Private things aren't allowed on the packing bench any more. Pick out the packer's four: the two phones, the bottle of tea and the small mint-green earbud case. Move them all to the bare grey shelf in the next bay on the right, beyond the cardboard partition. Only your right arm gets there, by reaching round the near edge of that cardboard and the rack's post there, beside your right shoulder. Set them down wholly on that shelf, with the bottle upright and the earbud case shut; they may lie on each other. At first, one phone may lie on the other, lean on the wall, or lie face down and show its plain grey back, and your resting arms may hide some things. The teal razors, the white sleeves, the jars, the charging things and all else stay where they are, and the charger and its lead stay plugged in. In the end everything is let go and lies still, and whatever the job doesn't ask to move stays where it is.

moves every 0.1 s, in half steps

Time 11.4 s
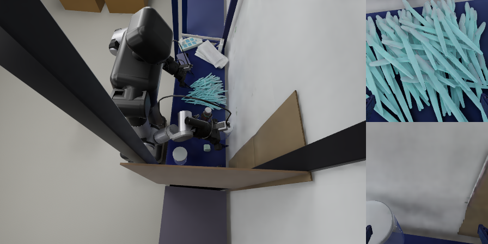C567 R565737324583555503505498400104e458735322 L524771437579558480476500403103e407707463

R498500490490492500500
R495500481478484503500
R489500470464478504500e489478412
R484500469454472505500e485470403
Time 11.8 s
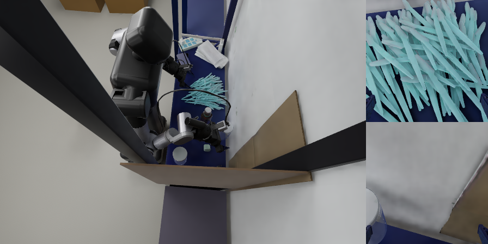C567 R563737319582558503518479404104e457733313 L524771437579558480476500403103e407707463

R477510489453470503500
R473516508459474501500
R461536534470474497500
R451550555477472491500
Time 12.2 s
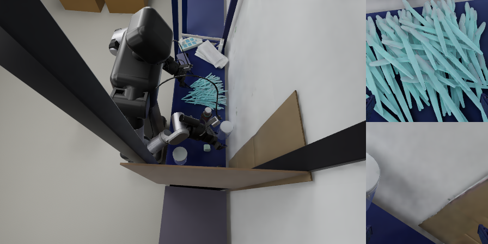C567 R557741322582557503535454418104e446729306 L524771437579558480476500403103e407707463

R434560569497474488500
R429556581517476486500
R417546583533482490500
R410536587542486496500
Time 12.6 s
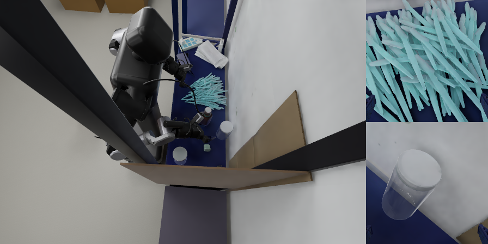C567 R543750339586546524543462418104e420722308 L524771437579558480476500403103e407707463

R413514584548486503500
R415504584551484508500
R440492570543488508500
R458490557533490511500
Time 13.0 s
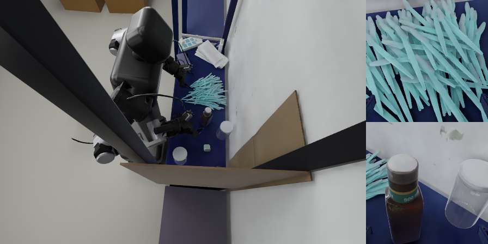C567 R528750355580538546552493415104e411712302 L524771437579558480476500403103e407707463

R492494545520492508500
R515504536510496506500
R532510531
R537514528
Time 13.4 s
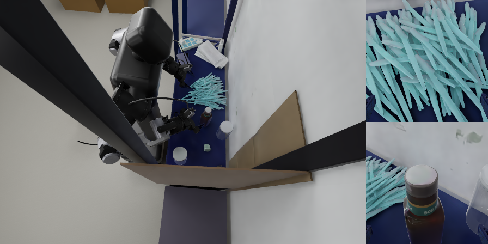C567 R531751362578538550554500416104e415716303 L524771437579558480476500403103e407707463

R523508517
R506502507
hold
hold
R516506515
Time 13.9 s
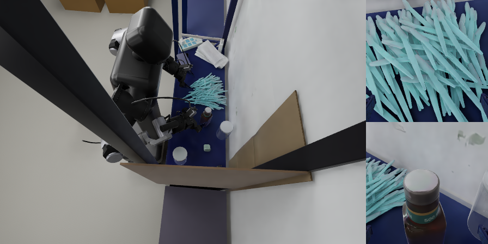C567 R534752364578538550554500416104e418720305 L524771437579558480476500403103e407707463

R531512526
R543514533
R547518534
R540516530
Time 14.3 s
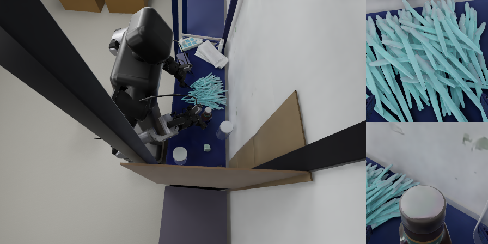C567 R542755370578537550554500416104e426727312 L524771437579558480476500403103e407707463

R528514522
R520512516
R517508512
R510504506498498499460
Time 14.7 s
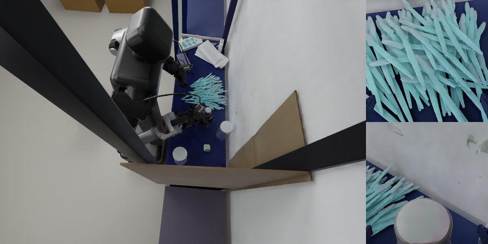C567 R546757373578537551554500416097e430730315 L524771437579558480476500403103e407707463

R503502503498498499460
R500502500500500500460
R500500500500500500460
R502498500500500500460
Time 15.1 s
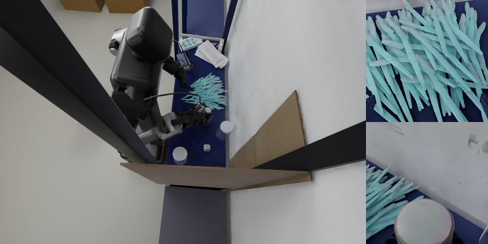C567 R546757373578538551555500416041e430730315 L524771437579558480476500403103e407707463

R502498500500500500460
R500498500500500500461
R500498500500500500461
R500498500500500500461
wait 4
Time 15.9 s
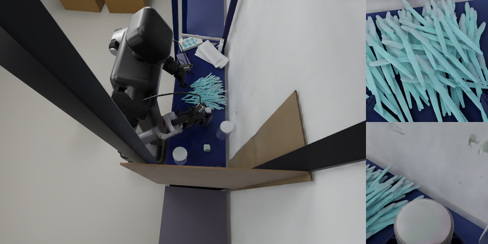C567 R546757373577538551555500416040e431730315 L524771437579558480476500403103e407707463

R502476501
R505454503501500498490
R496442493504500493490
R481448480504502491490
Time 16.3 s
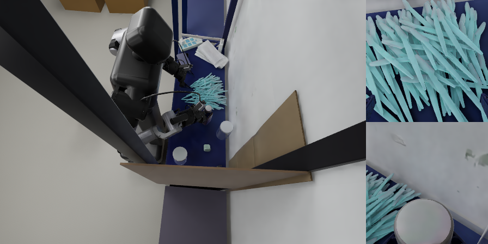C567 R545750372578536551555500416040e428728313 L524771437579558480476500403103e407707463

R452466454504506491490
R432470438507508488490
R414484422505512488490
R409486419504514491490
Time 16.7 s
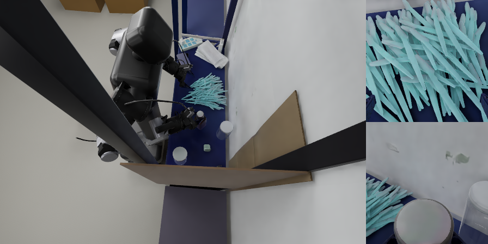C567 R531745359584527547549500413040e410712304 L524771437579558480476500403103e407707463

R403490420503516495490
R403486420503518495490
R401484421502520500490
R399484421500520502490
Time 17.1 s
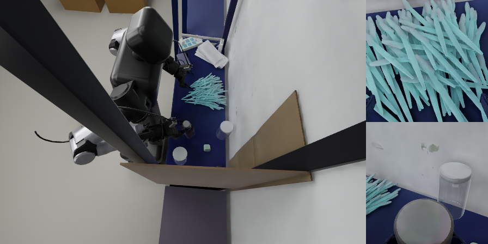C567 R511741342591524535536500407040e396683297 L524771437579558480476500403103e407707463

R396480426500524502490
R392482427497526505490
R387482430496532509490
R383482433494538510490
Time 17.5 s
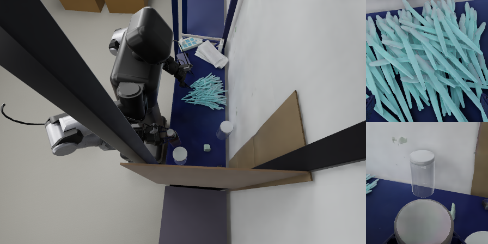C567 R489736327595527515515499401040e392657302 L524771437579558480476500403103e407707463

R386488428493546512490e479408585
R387494424489548513490
R397498411489544513490
R403506402489540513490
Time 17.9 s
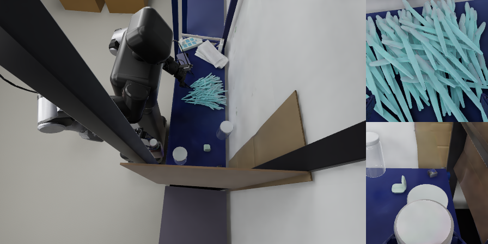C567 R467735310592535481483493402040e389643316 L524771437579558480476500403103e407707463

R419508392490532509490
R428508386491524506490
R444506376493518504490
R455508373495514503490e502508481
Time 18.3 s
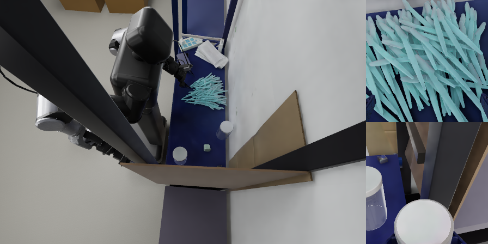C567 R453738286585538464466488407040e390641316 L524771437579558480476500403103e407707463

R479506369494508501490e501518471
R489508365494506501490
R513508374498500499490
R529508386
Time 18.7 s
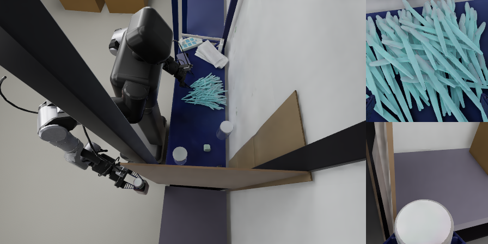C567 R453740260584537460462487408040e391645308 L524771437579558480476500403103e407707463

R534504416497498497490e509528461
R527502442e505524476
R514500472
R505498488
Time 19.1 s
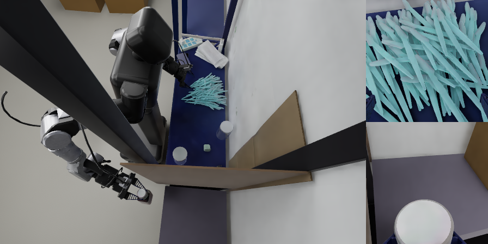C567 R457740250584536460462487408040e393649302 L524771437579558480476500403103e407707463

hold
hold
R514504482501498498490
R529510466503496495490
R554514442503494495490
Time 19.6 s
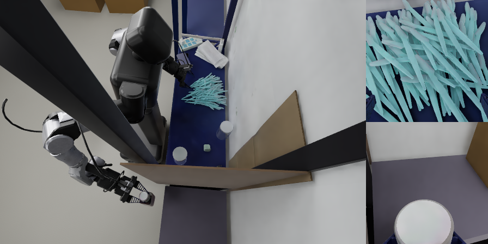C567 R461742246586535462464490407040e395652298 L524771437579558480476500403103e407707463

R569518426503494495490
R585516418503494493490
R591516417503496495490
R598512421503496495490
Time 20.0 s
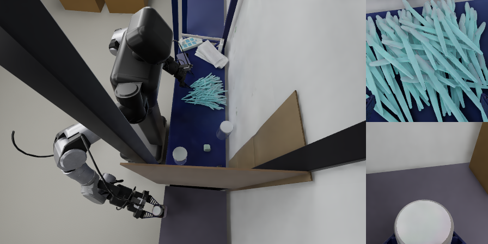C567 R478746230588534466466494406040e404661285 L524771437579558480476500403103e407707463

R602510427503498495490
R607504430503500497490e553540455
R608500433504500499490
R612492436502502500490
